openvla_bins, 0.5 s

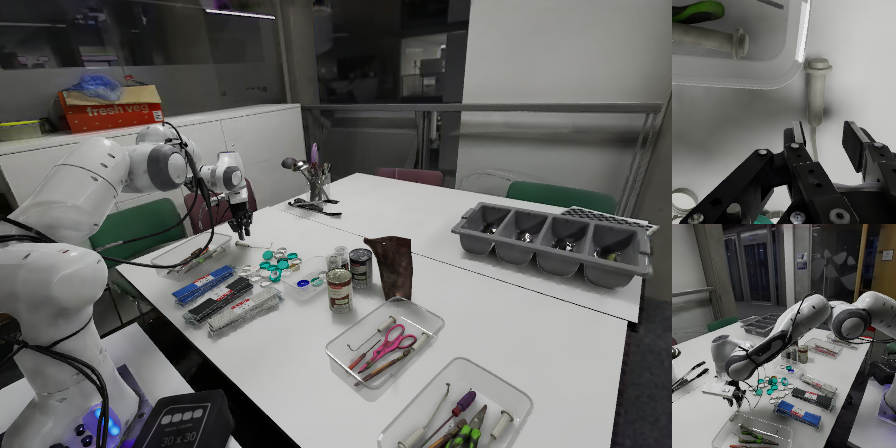R -373 47 1341, 7 91 41, 37 -40 84, 35. Camera 627, -7 -91 -41

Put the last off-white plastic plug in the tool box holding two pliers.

120 134 133 128 128 128 117
